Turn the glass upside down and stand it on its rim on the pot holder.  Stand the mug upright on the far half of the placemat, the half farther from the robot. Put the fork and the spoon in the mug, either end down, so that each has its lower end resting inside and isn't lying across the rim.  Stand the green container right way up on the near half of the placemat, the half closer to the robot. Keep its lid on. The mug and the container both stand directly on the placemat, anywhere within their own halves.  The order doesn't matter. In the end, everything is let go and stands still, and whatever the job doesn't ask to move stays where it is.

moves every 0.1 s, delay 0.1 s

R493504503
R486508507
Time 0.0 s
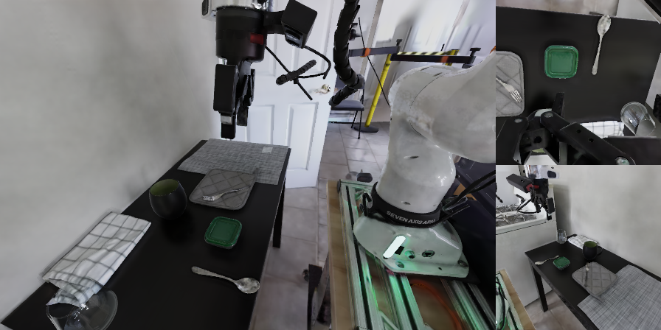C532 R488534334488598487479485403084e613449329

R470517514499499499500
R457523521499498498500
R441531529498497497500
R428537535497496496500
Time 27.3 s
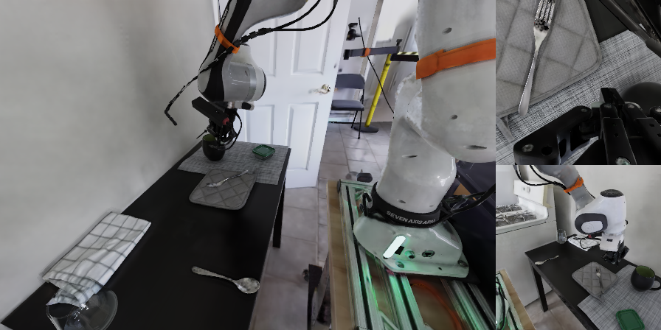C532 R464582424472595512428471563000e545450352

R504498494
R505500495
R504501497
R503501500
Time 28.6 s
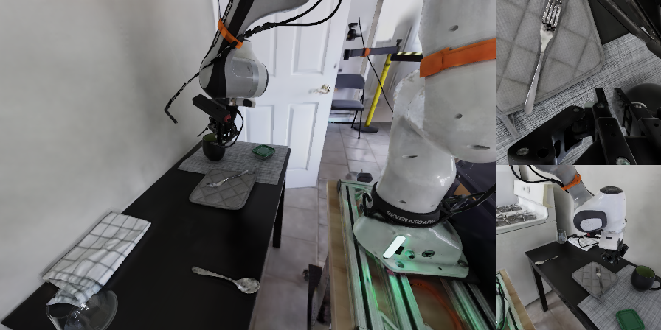C532 R465580422473596511427472562015e548448351

R508475492495503503540
R511491488491505504540
R514516483485507506540
R515534482480508507538
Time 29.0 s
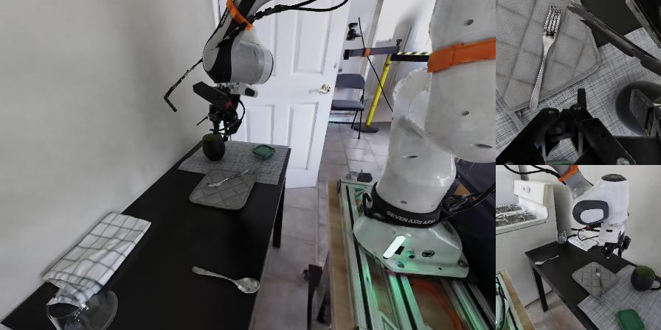C532 R467573419469595504430475567054e554446350

R518551481475509508529
R518562482472510508521
R516566485473510507512
R512567488475509505500
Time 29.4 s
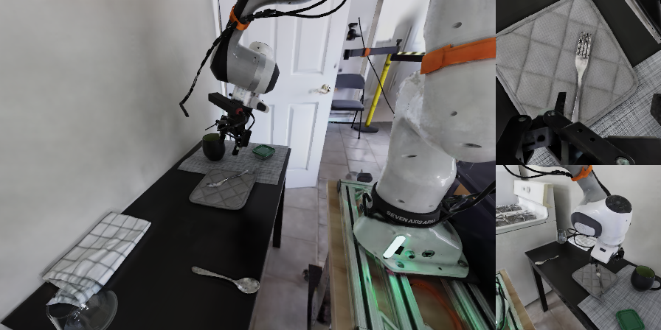C532 R474587410459589480439490578084e549449354

R501564494483507503500
R492561499490505501500
R487552502495503500500
R486544502
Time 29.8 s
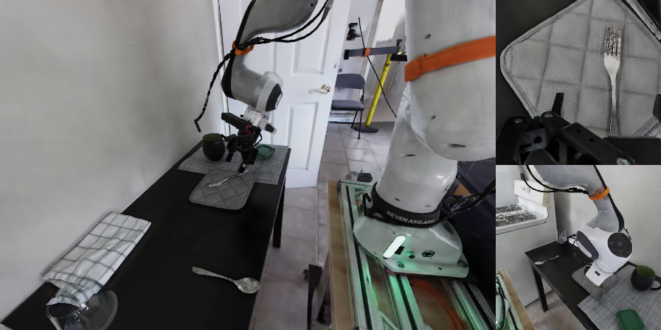C532 R476601406455584470443499582084e541454360

R489531505
R493520508
R496513510
R497509509
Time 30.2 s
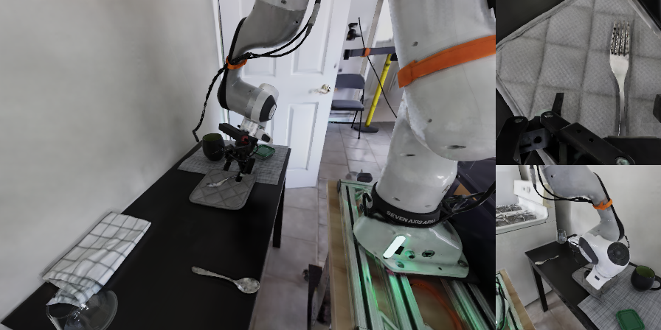C532 R473608405456584468443501582084e535459363

R498508508
R499509507
R499509506
R500508504
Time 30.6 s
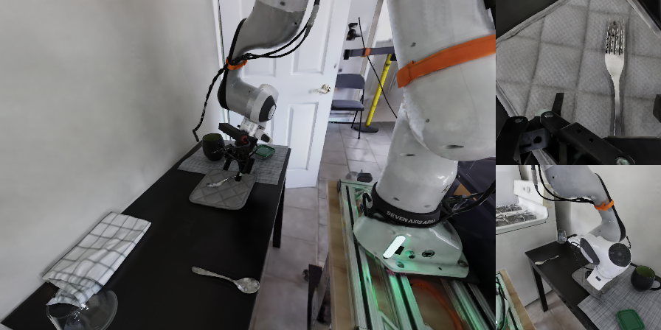C532 R473609406455584469444501583084e534460364

R499505502
R499502501
hold
hold
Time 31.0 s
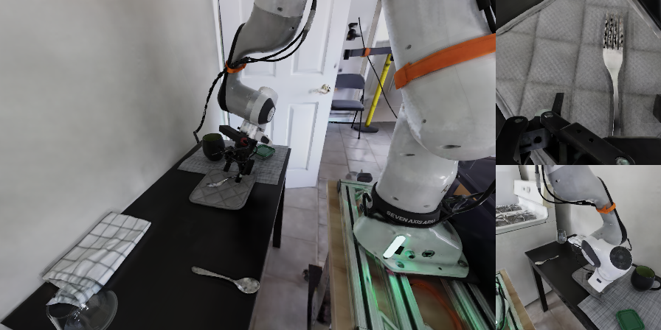C532 R473611407455584468444501583084e533461365

hold
R501499500
R501499500
R501499500
R501499500
R501499500
R501499500
R501501501501500499460
R501503503502500499460
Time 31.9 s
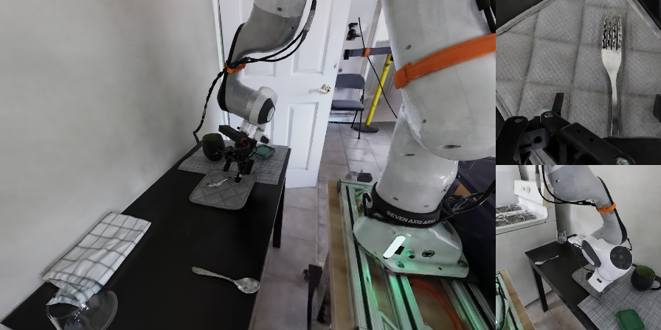C532 R473610407455584469444501583082e533461365

R501503502502500499460
R501502501501500499460
R500502500501499500460
R500502499500499500460
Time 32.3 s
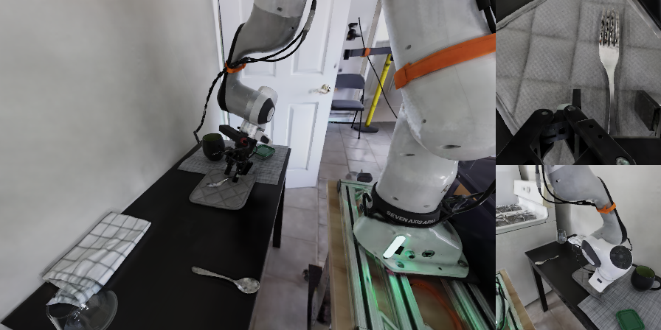C532 R473611408455584470444500583045e533461365

R500501499500499500460
R500500499500499500465
R500501499500499500474
R500500499500500500483
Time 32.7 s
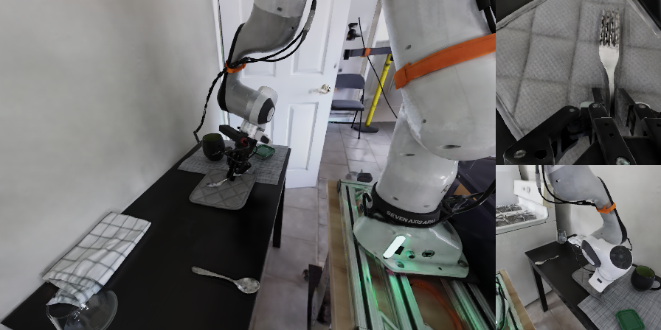C532 R473611408455584470444500583008e533461365

R500500499500500500492
R500501499500500500494
R500501499500500500494
R500492499500500500494
R500483499
R498468505504498499494
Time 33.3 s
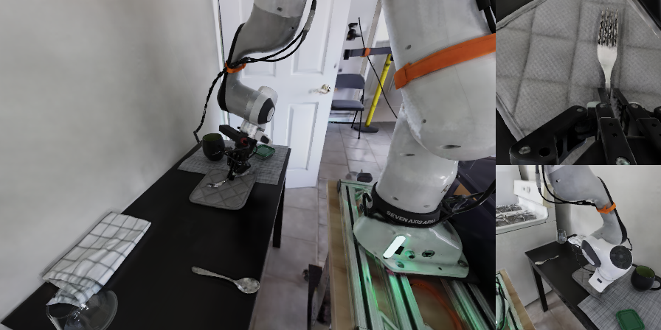C532 R473610408455584470444500583006e534460365

R497453511508496498494
R493443525517492495494
R489437535523488493494
R486438542528485491494
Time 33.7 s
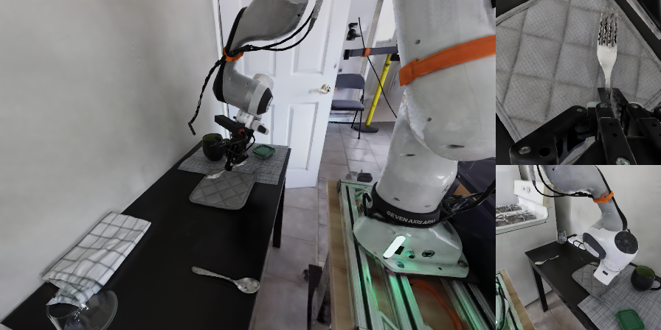C532 R470598416460589479437490577006e538456361

R484441546530484490494
R483446551531483488494
R483450553531483487494
R483454556530482485494
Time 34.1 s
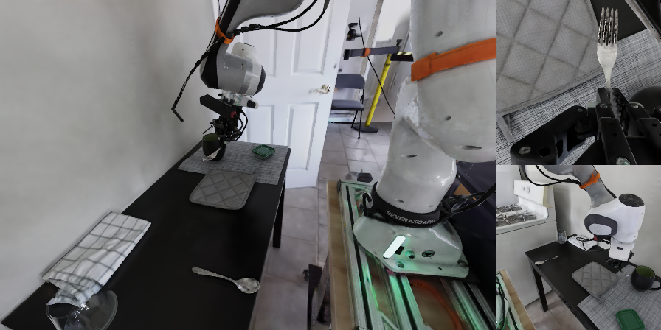C532 R465581431473596503422476557006e542452355

R482455558530482483494
R482458559529482481494
R481460562530483480494
R481466561528484478494
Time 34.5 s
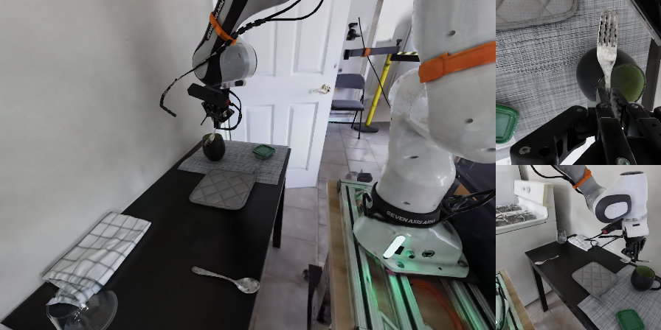C532 R460567446484595528408475532006e540453352

R481470561527485477494
R483477556524487477494
R485482553523489477494
R489497542518492481494
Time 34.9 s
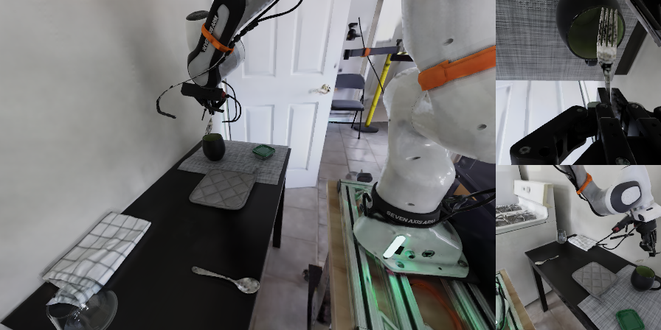C532 R454559461495587549401488511006e532457350

R493510532513495485494
R497525519508498490494
R499534510506500493494
R499539505505501496494
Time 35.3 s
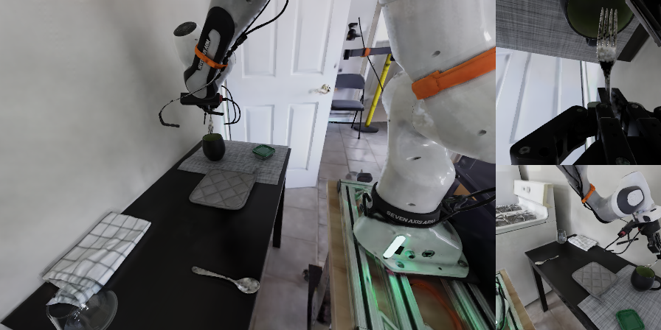C532 R452563465501583555400497505006e524463350

R499542502504501497494
R499540500503501498494
R500537499
R500532499
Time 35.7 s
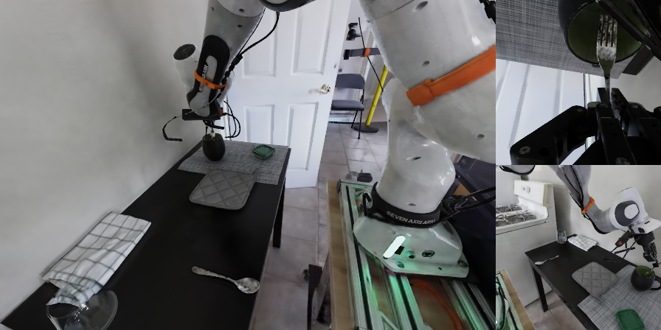C532 R452577465503582557400500505006e517470349

R501527499
R502523499
R502521499
R502515500
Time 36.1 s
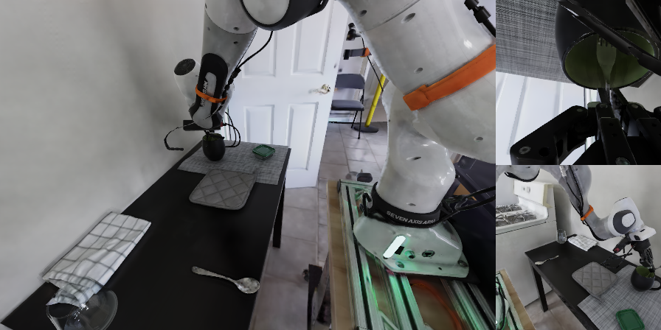C532 R451583464504581558400501505006e514473349

R502510500
R503505501
R503503502
R502502502
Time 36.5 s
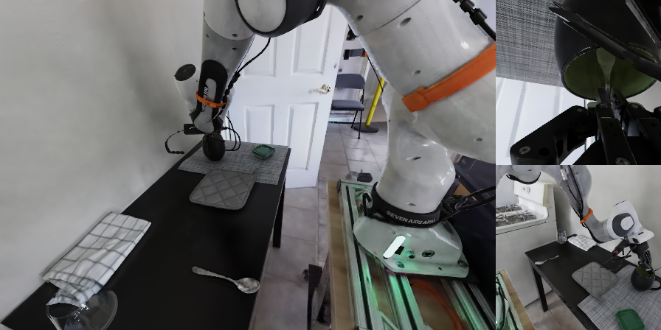C532 R451586463504581558400501505006e513475349

R503502502
R503502501
R502502501
R501502501
hold
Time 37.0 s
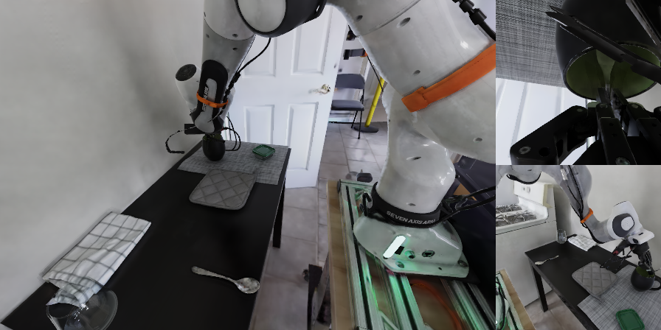C532 R452586464504581558400500506006e513475349

hold
hold
hold
hold
R499492495500499500540
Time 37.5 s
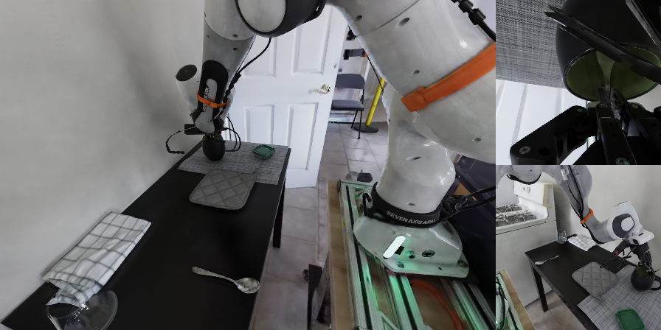C532 R452587464504581558400500506006e513475350

R499485490500500500540
R499473481500500500540
R500463473500500499540
R506463455497497495540
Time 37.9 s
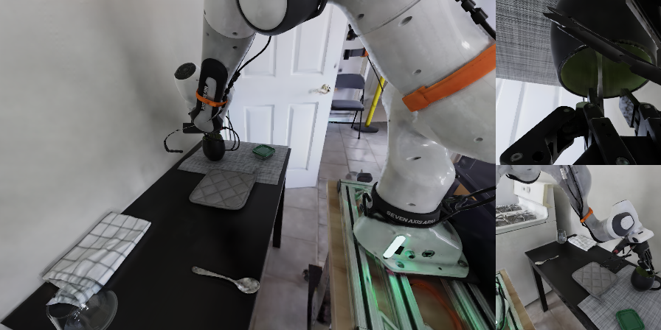C532 R450583462502581559400498505033e514473347

R512467439494495490540
R519481422489490485540
R524492411485486480533
R528499405482483478524
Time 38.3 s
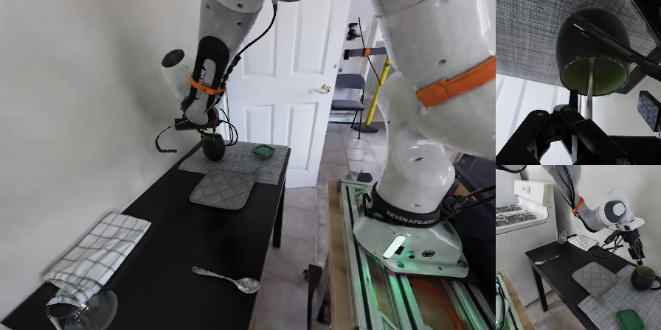C532 R450577444506584554400509498068e520465341

R529503403480481478515
R529503404480480479507
R528502405479479479500
R528502406479479480500
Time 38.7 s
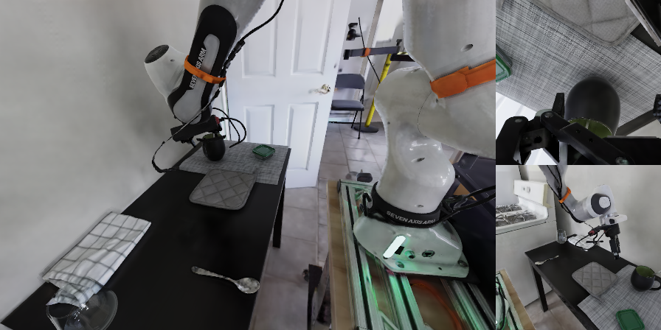C532 R454580417516590540406527477084e528458337

R527502406478479481500
R527503406477479482500
R527503407477479483500
R527505408476479484500
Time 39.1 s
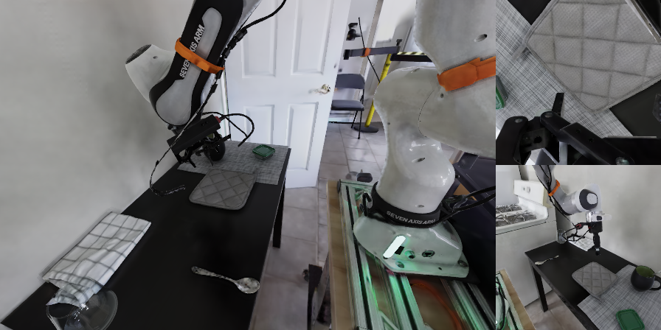C532 R459583389525593525419535452084e534454335

R526506409476479485500
R526509410476479486500
R525512412476479487500
R525515413476479487500
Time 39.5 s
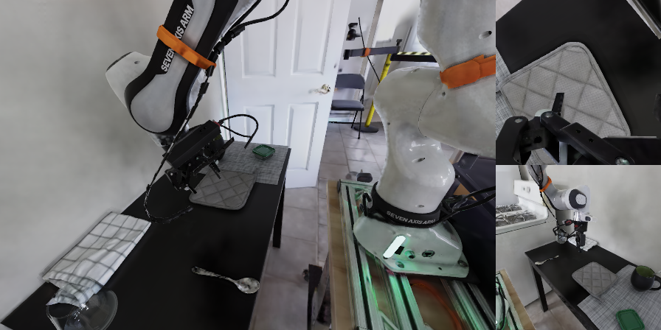C532 R464587362534594510436530429084e535453333

R525519415475480488500
R523524417475480489500
R521529420476481489500
R520534428478482491500
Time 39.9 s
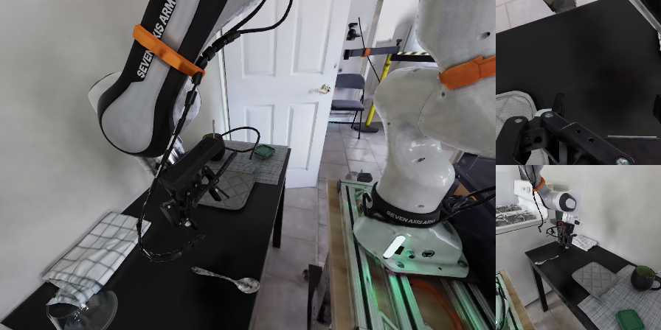C532 R469594335542591494454516413084e532455329

R518537434479484491500
R515540454484489493500
R512542470489492495500
R507537486493496497500
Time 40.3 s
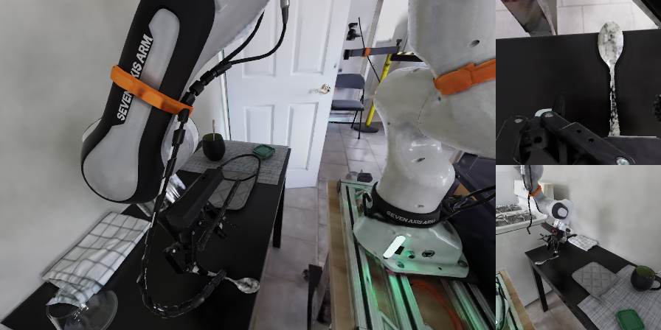C532 R475603318548586486466504406084e527459326

R505532494496498498500
R501520498
R499510500
R497503500
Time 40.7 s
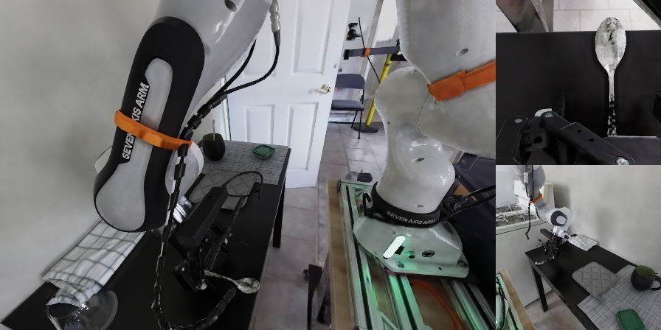C532 R477612316550585484468501405084e522464325

R497500499
R497500499
R498501499
hold
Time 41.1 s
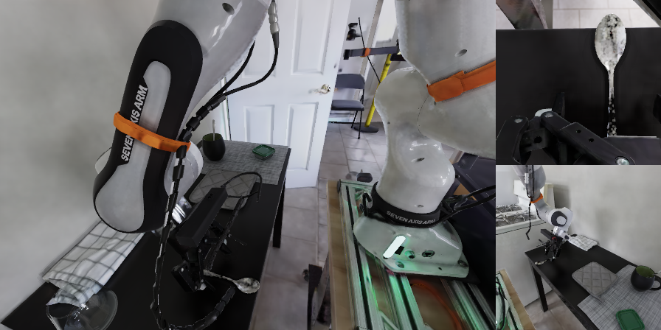C532 R476612316550585484468501405084e521464325

hold
hold
hold
hold
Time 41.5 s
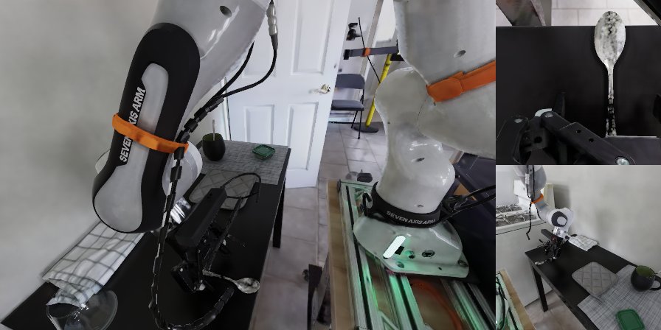C532 R476613316550585483469500405084e521465325

R502498500
R501498500
R501498500
hold
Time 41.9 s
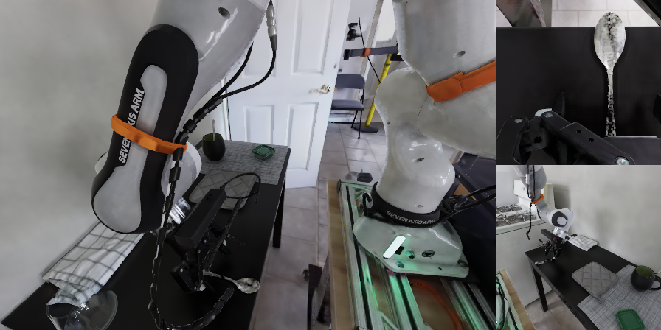C532 R476613316551585483469500405084e521465325

hold
hold
R499501499500500501460
R498503498500500501460
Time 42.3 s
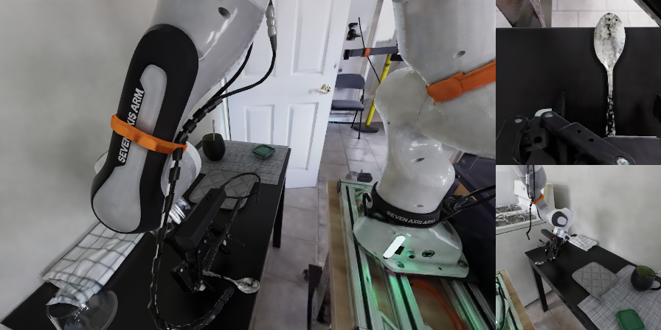C532 R476613316551585483469500405083e521465325

R498503498500500501460
R498503498500499501460
R498502498500499501460
R498502498500499501460
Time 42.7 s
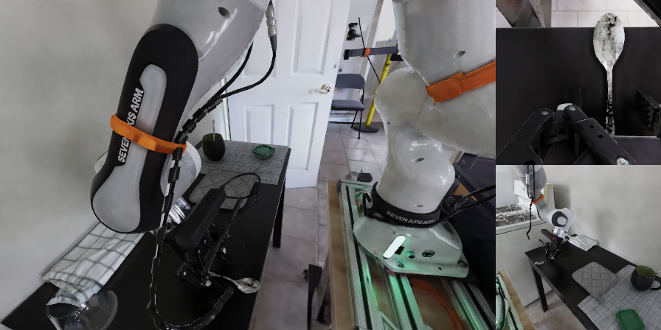C532 R476613316551585483469500405044e521465325

R498502498501500500460
R499502498501500500465
R499502499501500500474
R499502499501500500483
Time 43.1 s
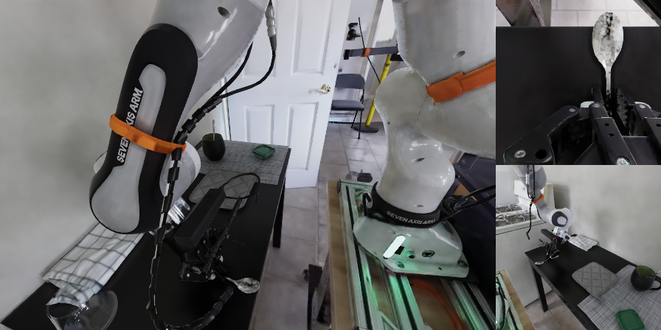C532 R476613315551585483469499405012e521465325

R499501500501500500493
R500501500501500500494
R500501500501500500494
R500501500501500500494
R500493501
R500484501
R498469511502500502494
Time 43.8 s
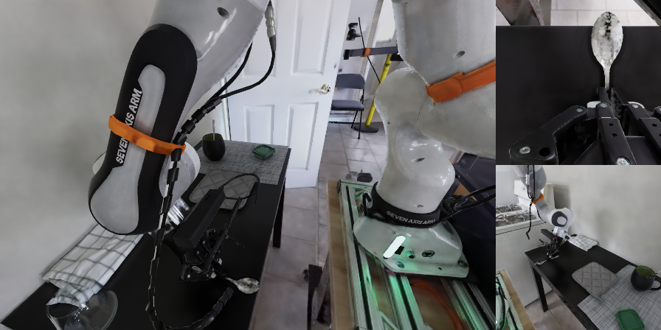C532 R475613315550585483469499405007e521464325

R497454522503501504494
R495444543506502508494
R494438560507502511494
R497440571508503513494
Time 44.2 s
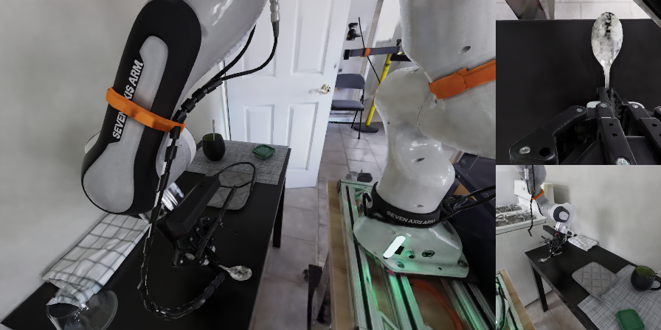C532 R470603324545588487468502405007e526460328

R500443575508503515494
R500449576508504516494
R499454576508504517494
R498459575508504517494
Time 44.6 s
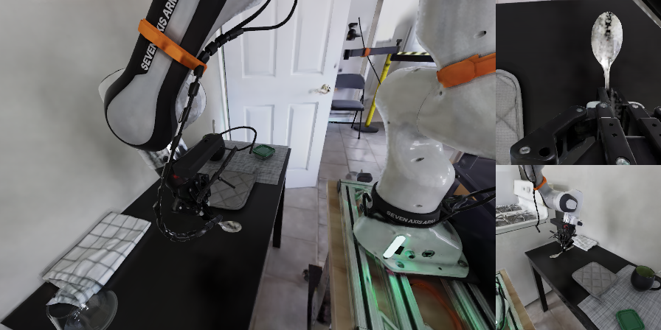C532 R465588347532595494465506407007e537452334

R496462575509503518494
R495465576509503518494
R495468576508503518494
R494471576508502519494
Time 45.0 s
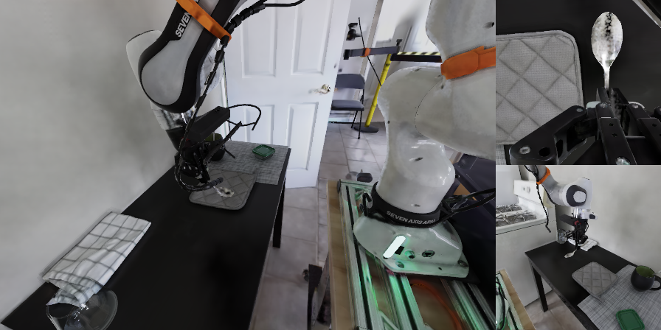C532 R460578372515599503459509409007e546448339

R494473577508502519494
R493474577508501519494
R493475577507500518494
R492475577507500518494
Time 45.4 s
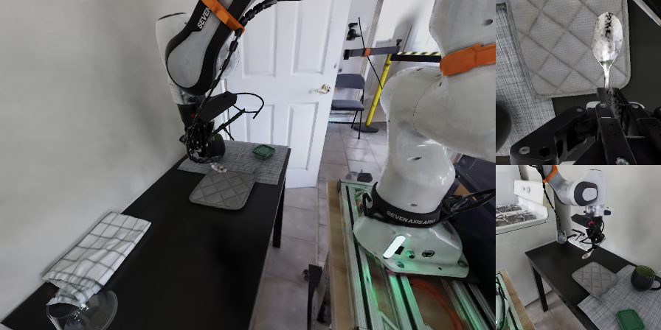C532 R456571396497599511453509412007e550447344

R491475578508500518494
R488475579507501519494
R485476580507501519494
R483478582508501518494
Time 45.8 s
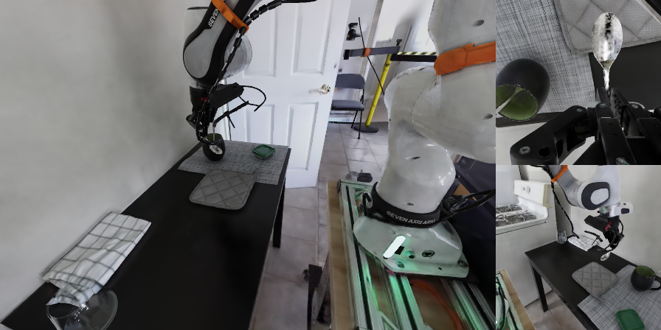C532 R453565417481596518449506414007e550447347

R482480583508501517494
R481484581508501516494
R481486579508500515494
R482491574508500514494
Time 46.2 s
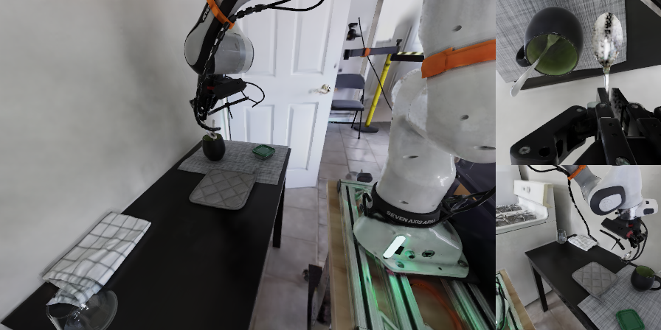C532 R448558442463589525445501416006e545450353

R483495571508500514494
R487506556507500511494
R490516543506500508494
R496528525505500504494
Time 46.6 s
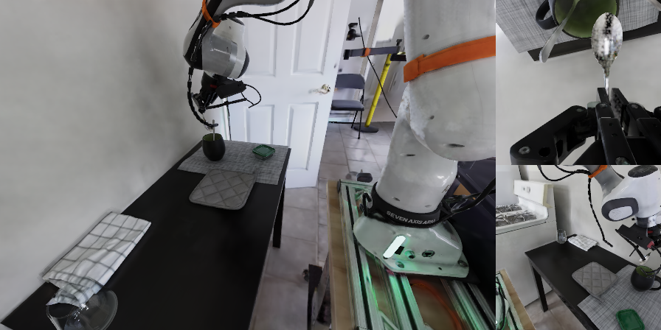C532 R444559457453583530444498417006e540455360

R501535513504499502494
R505539506503499501494
R507540504503499501494
R509536505503499501494
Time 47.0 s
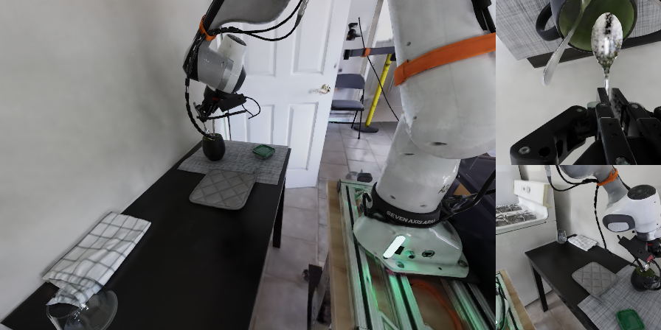C532 R444572459452582530444497417006e536461367

R509532506504499500494
R509525507504499500494
R507521507504500500494
R506517507504500501494
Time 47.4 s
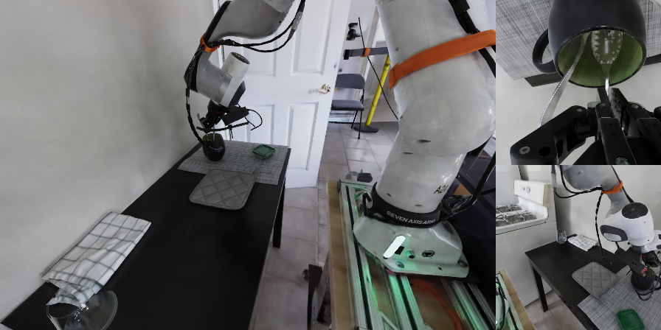C532 R446583458451582530444497417006e535465373

R506514507503500500494
R506508507503499500494
R505502508504499500494
R504497508504499500494
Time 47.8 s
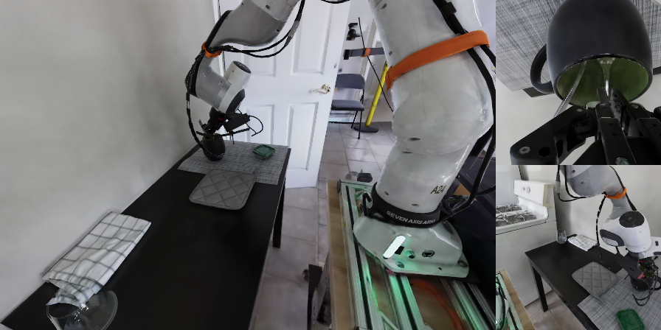C532 R446588458451582530444497417006e535467377

R504494508504500500494
R505494508504500500494
R505494507503500499494
R504496505
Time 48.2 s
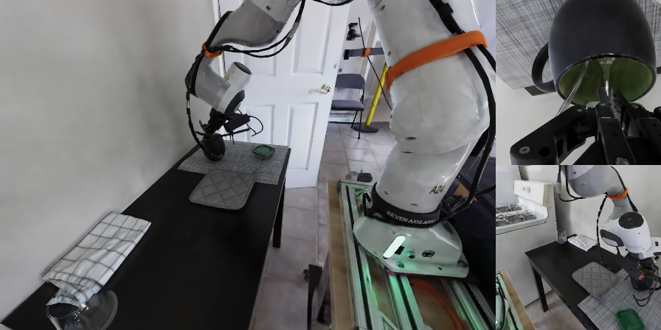C532 R446587459451581531444498417006e535468378

R503497504
R503498502
R502498501
R502499500
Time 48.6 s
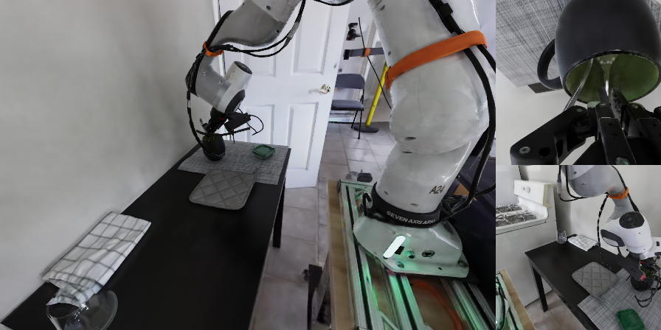C532 R447587460451581532444499417006e535468378

R501499499
R500498498
R500498498
R500498498
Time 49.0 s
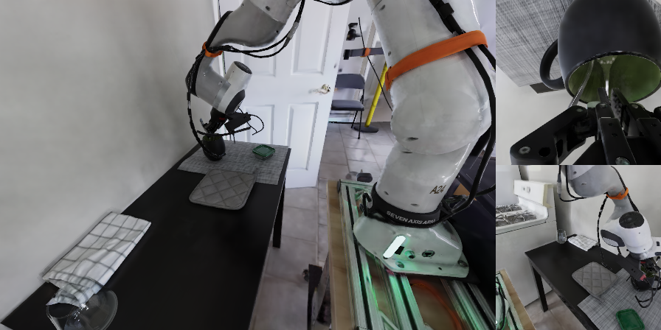C532 R447587460452581533444500417006e535468377

R500499498
R501499498
R501500497
R501500497
R506493494499500501525
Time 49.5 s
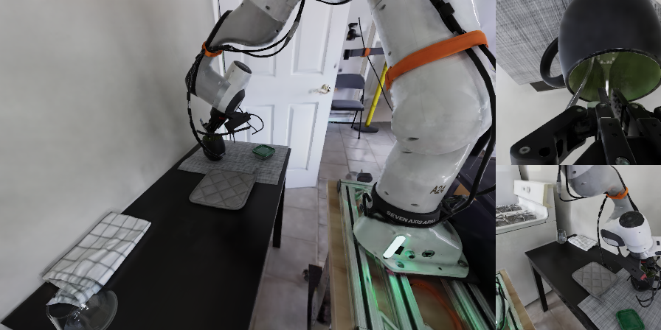C532 R447587460451581533445501417006e535467377

R510486491499500501525
R517475486499500501525
R523466482499500500516
R521465466498495498507
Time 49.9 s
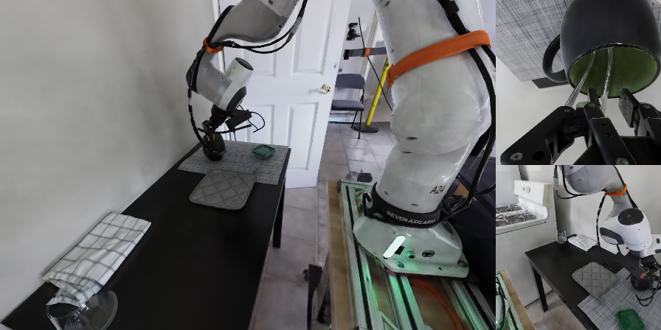C532 R449582459451581533444501417032e538463374

R518467452497491496500
R507477432496483494500
R499486417496478492500
R493492408496475492500
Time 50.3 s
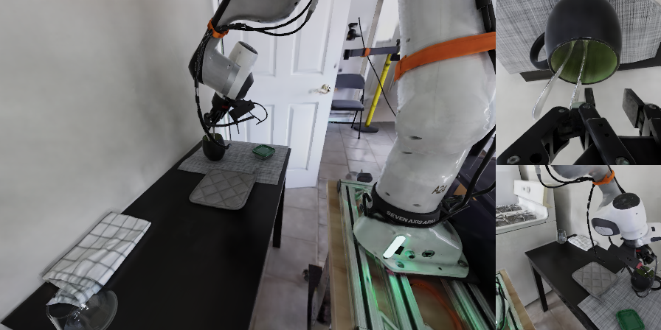C532 R451574447450583526454501411031e543456366

R491494406496473492500
R490494407496472493500
R489493410496471495500
R488492412496471497500
